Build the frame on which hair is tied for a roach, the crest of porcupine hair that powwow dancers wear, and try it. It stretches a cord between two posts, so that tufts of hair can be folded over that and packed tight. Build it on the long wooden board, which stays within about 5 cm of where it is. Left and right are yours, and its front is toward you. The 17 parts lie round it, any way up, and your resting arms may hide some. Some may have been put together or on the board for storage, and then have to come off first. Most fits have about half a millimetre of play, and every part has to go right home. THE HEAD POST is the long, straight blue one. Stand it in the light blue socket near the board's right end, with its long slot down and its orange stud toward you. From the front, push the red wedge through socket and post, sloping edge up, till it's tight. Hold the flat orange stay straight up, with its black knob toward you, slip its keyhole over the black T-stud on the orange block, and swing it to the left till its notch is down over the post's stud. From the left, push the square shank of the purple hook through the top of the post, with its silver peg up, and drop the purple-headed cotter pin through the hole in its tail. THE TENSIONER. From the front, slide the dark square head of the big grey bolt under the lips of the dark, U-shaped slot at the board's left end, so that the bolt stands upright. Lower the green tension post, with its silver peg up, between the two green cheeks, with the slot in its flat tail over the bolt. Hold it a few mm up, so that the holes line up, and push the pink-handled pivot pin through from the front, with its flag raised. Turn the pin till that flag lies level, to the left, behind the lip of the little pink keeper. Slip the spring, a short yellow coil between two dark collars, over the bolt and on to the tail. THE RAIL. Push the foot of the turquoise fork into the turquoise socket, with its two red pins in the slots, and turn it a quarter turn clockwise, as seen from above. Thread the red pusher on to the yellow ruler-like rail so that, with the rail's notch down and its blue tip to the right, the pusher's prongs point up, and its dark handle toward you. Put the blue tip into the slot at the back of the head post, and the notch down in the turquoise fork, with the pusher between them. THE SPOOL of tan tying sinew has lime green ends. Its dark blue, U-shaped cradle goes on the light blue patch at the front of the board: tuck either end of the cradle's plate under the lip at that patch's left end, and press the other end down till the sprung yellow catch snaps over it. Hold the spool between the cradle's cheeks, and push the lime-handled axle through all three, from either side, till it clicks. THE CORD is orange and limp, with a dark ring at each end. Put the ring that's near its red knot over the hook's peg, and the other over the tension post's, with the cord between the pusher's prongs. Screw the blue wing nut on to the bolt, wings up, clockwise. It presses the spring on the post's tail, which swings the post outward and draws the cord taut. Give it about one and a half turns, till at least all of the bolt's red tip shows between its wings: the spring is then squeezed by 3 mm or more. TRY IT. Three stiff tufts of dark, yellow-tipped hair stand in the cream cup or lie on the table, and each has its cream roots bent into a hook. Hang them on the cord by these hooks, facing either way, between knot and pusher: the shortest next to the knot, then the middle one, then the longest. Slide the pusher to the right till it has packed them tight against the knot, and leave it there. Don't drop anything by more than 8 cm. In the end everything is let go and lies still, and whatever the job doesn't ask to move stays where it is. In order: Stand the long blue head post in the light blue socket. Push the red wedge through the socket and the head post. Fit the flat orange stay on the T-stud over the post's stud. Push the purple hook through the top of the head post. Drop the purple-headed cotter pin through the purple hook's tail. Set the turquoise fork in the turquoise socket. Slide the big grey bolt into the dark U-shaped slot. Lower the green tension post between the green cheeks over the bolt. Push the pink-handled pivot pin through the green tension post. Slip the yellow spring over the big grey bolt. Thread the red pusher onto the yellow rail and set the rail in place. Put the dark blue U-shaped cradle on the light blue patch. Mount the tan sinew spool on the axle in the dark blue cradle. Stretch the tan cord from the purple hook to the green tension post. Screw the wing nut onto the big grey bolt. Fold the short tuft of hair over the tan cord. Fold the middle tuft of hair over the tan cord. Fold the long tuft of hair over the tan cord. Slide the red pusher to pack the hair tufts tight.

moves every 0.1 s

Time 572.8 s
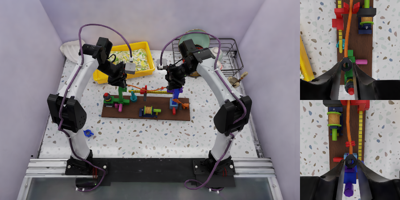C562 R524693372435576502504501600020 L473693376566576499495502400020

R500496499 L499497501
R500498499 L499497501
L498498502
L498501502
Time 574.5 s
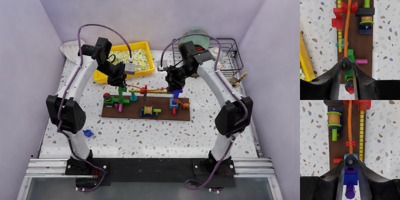C562 R524695372434575503505501600020 L473692376565576500496504400020

R500503502 L499504496
R500504502 L499504496
R499503502501500502490 L499503496
R499503501500500501490 L499503496
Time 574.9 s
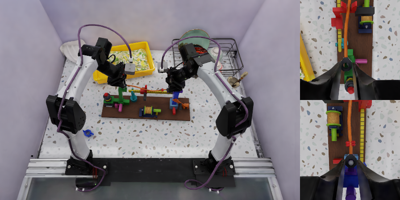C562 R525697371434575503506501600020 L472692376565576500496503400020

L499503496
L499503496
L499502497
hold
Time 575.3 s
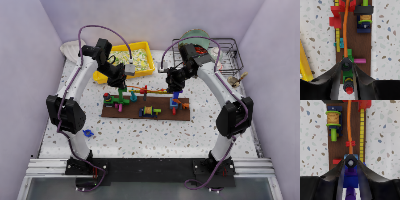C562 R525697371434575503506501600020 L472693375565576499496502400020

hold
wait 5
L501502501
L501504501501500499490
L501506501
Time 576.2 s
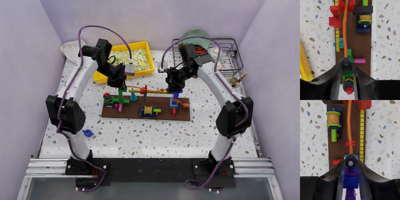C562 R524697372433574503506501600020 L472694375565576499496502400020

L501506502
L501504503
L501504503
L501506501500501499490
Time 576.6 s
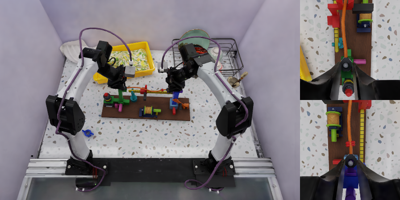C562 R524697372433574503506501600020 L472696375565576499496502400020

L501506500
L501504500
L501502501
L502499502
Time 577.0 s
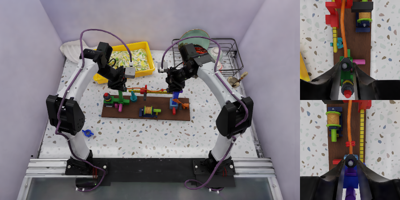C562 R524697372433574503506501600020 L472697374565576498495501400020

L502499502
L502499502
L501499502
L501499502
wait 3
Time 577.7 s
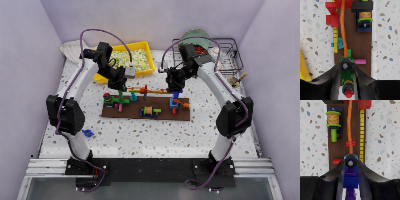C562 R524697372433574503506501600020 L472697374565576498495502400020

hold
hold
hold
R500500500500500500516 L501499501500500500516
R500500500500500500516 L501500501500500500516
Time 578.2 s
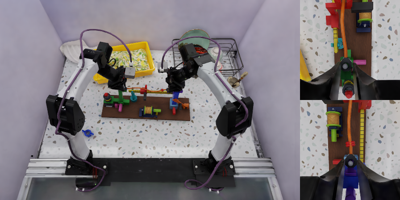C562 R524697372433574503506501600027 L472697374565576498494502400027

R500500500500500500515 L501500501500499500515
hold
hold
hold
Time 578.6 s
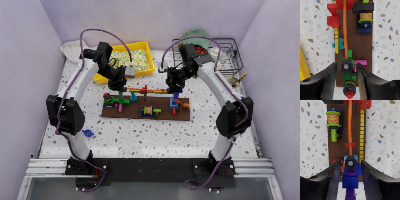C562 R524697372433574503506501600035 L472697375565576499494503400036

hold
R506493495498500499500 L494494494497500501500
R511487491496500498500 L487487490496501502500
R516476490496502498500 L482478487495498502500
R518468490497505499500 L478472486495495503500
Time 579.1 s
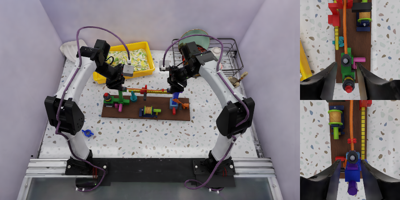C562 R526694371434575502507503600035 L471694374565576499495503400036

R517465497498511499500 L479478486492489504500
R515464503499517499500 L482481486491483504500
R516464511501522500500 L483486486490478505500
R521468516502525499500 L481488487489475506500
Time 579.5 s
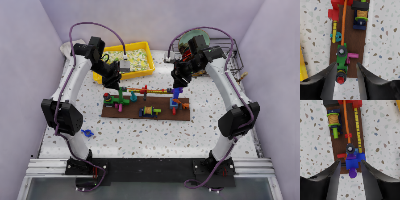C562 R529684372433574510518503598035 L467688372565576501506496400036

R529476519503527498500 L479492487489474507500
R533480523505528498500 L478499486487473508500
R537486523507528498500 L478506486485473508500
R540491521508528497500 L478510487485472508500
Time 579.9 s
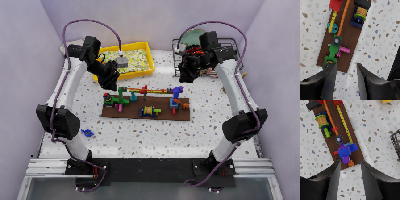C562 R539678376438573529544502590035 L463685368561579508531485406036

R543498518507528497500 L477512488486472508500
R545500519507528496500 L476513489487472508500
R547504518508529497500 L476513489488472508500
R548505516508529497500 L476513490488473507500
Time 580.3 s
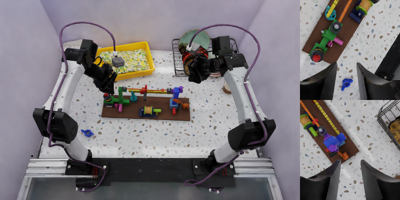C562 R550678377447573544563499578035 L459687365556582510550476417036

R548507513509529497500 L477514490489473507500
R547504513509529497500 L476515490489473507500
R546505512510529497500 L476517490489472508500
R545506512510528497500 L476517490489473508500
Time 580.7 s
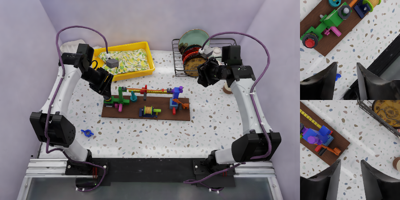C562 R564683376462571560582495557035 L454691361549586513570469436036

R535504512508522497500 L481513494492479507500
R532502512508520497500 L481513494493481506506
R529501512508519498500 L482513494494482506506
R530504509507519498500 L481514492494482506500
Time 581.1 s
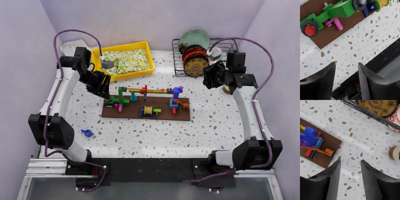C562 R570685376472568567590493544035 L451693359546588514580467449041

R525501508506516498500 L484511494495486506500
R522498510507514498500 L485509496496488506500
R520499510507513497500 L486509496496489506500
R520501508506512497500 L486510495496490506500
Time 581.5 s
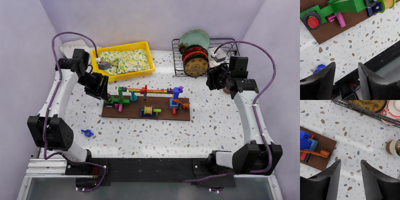C562 R575687376480566572594493532035 L449695358543589515585466461041

R520500507505512497500 L486510494496490506500
R520498508505512498500 L486510495497490506500
R519499508505511498500 L486510495497491506500
R519500507505511498500 L486510495497491506500
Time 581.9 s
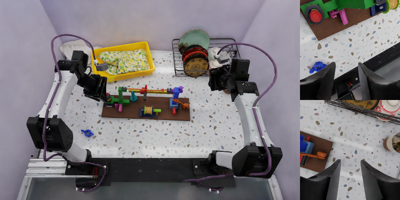C562 R578687376485565574596493525035 L447696357540590515588466468041

R516499507505509497500 L487508496498493505500
R513497508504507497500 L489507497499495505500
R511496508504506497500 L490506498499496505500
R510496508504505497500 L491505498499497505500
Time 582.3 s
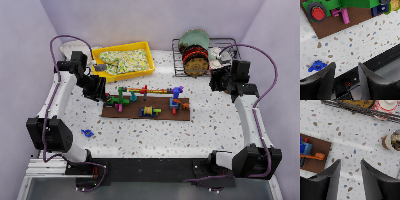C562 R580688376487564575597493523035 L447696356540590515589466471041

R510496508503505497500 L491506498499497505500
R510497507503505497500 L491506498499498505500
R508498506503504497500 L492505498499498504500
R506499505502503498500 L494503498500499503500
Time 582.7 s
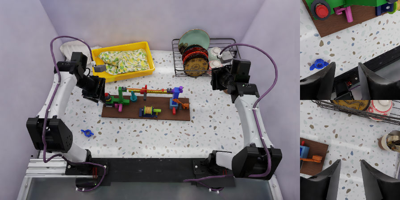C562 R581687377491563577598491519035 L445698356537592515591468473041

R503500503 L497501499
hold
hold
hold
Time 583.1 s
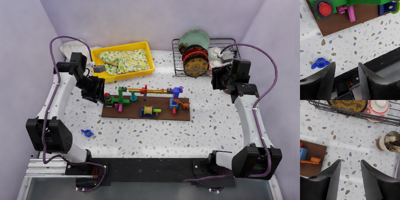C562 R582687378492562578598490518035 L444698356535592516591470473041

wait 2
R510505499501506501500 L496505496497493500500
R520509497503514502500 L490510492494486501500
R530512497506520503500 L485514488492480502505
R534509497508523503500 L481515487492476503505
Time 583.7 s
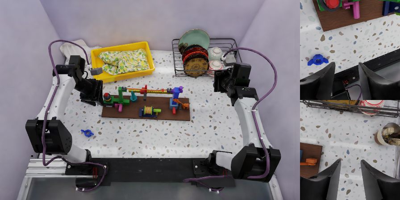C562 R587692376500562578599492506035 L442701353533593514594469486044

R535501501512524503500 L481514487492475503505
R535499505513525503500 L481514487492474503500
R536500506513525503500 L482515487492474504500
R537501507513525503500 L482516487492474504500
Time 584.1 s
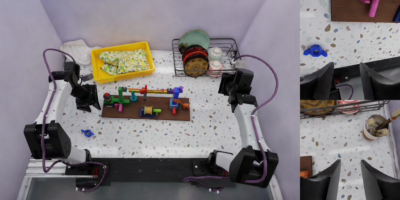C562 R597696376517556581598495483035 L436706348526596514595472512047

R537507506510523503500 L482516486492474504500
R535513504507521503500 L481515486492474504500
R525509503505514502500 L482515486493474504505
R514506504503508501500 L483515486493474504505
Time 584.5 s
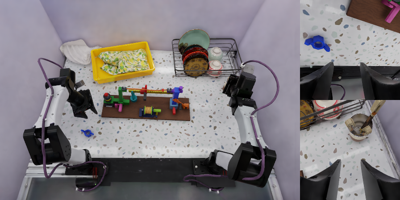C562 R606700376530552580594499465035 L431710344520597512590477537050

R506501503502504500500 L484515485493474504505
R503498503 L484514486493473504500
R502500502 L484514486492473504500
R502501501 L485514486492473504500
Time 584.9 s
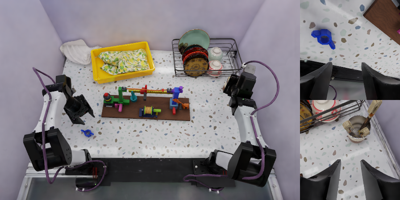C562 R607699376532551580593500463035 L428714340515598510580482557053

R501501501 L486515486493473505500
R500502501 L487515486493473505500
R500502500 L488514487494472505500
L489513489494473505500
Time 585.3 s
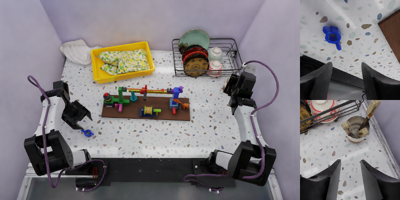C562 R607699377533551580592500462035 L425718336509599507563489576053

L491510492495479504500
L493509493495481504500
L493509494496482504500
L494510493496482504500
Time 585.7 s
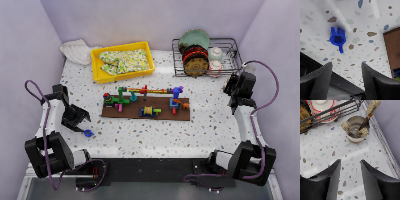C562 R607699377533551580592500462035 L423721334505600505546493589053

L495509492496484504500
L496509493496486503500
L497509492496488503500
L497508492496490503500
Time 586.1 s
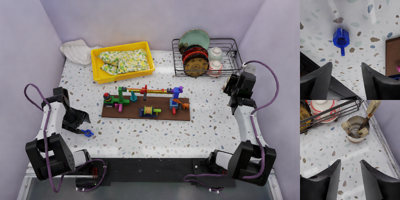C562 R607699377533551580592500462035 L423724332503600503534496594053

L497505494496493502500
L497503496497496502500
L497502497497498502500
L497502496497499502500
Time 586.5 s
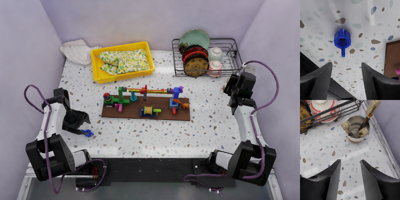C562 R607699376533551579592500462035 L423724332502600503531497595053

L497502496497499502500
L498502496
L499501497
L500501497
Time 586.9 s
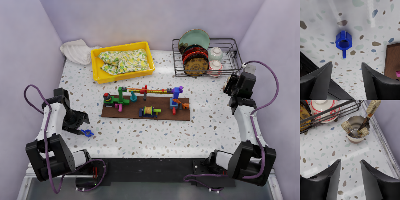C562 R607699376533551579592500462035 L422725332500600502530498595053

L500501498
L501501498
L501501498
L501501498
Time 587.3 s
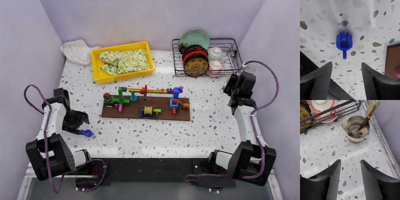C562 R607699376533551579592500462035 L422725332499600502530499595053

hold
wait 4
L498511503
L496520505
L495523507
